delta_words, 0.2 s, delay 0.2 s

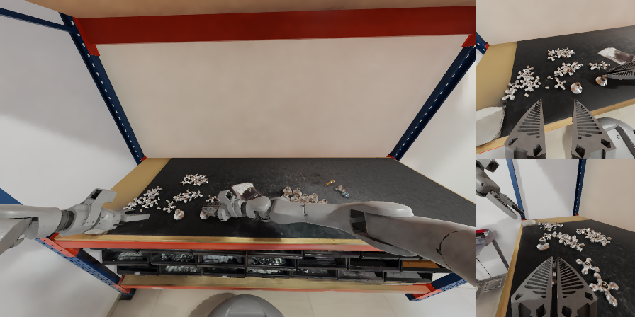R -186 600 462, -85 41 33, 37 0 93, 8. L -460 528 380, 18 76 62, 96 0 -28, 75. Base. Camera 665, -1 53 85, 100 2 0

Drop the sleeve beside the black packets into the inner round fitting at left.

R left 3 down 2 away 1 tipaway 0 close 2 L right 0 tipaway 0 B500500500
